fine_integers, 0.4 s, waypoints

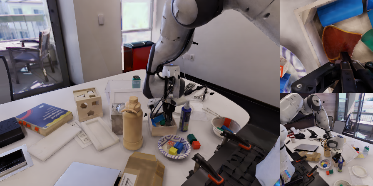R 493 -116 27, -7 2 -100, 57 -82 -6, 0. Camera 35 516 639, 65 -60 -47, -67 -75 2
49326,-11552,2690,-29507,-9313,991,16

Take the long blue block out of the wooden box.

50358,-11563,1941,-28986,-10439,790,3
